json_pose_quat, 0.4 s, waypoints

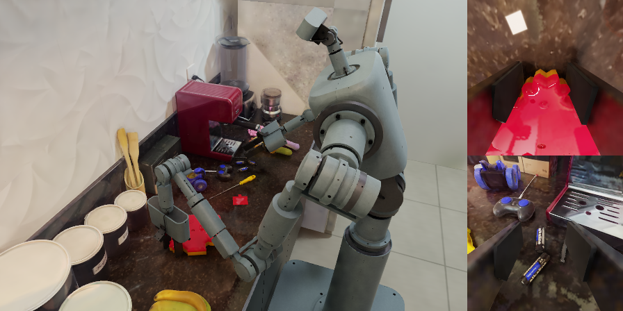R 411 -261 62, 75 40 -53, 47 -88 0, 51. L 459 315 24, -1 0 -100, 94 -33 -1, 48. Camera -27 995 948, 31 -77 -56, -93 -37 0
{"right": {"position": [0.411, -0.261, 0.062], "rotation": [0.117, -0.848, -0.214, -0.470], "gripper": 0.051}, "left": {"position": [0.459, 0.315, 0.024], "rotation": [0.003, -0.816, -0.578, 0.003], "gripper": 0.048}}

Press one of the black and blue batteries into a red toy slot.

{"right": {"gripper": 0.049}, "left": {"position": [0.460, 0.316, 0.040], "rotation": [0.000, -0.817, -0.577, 0.000], "gripper": 0.003}}
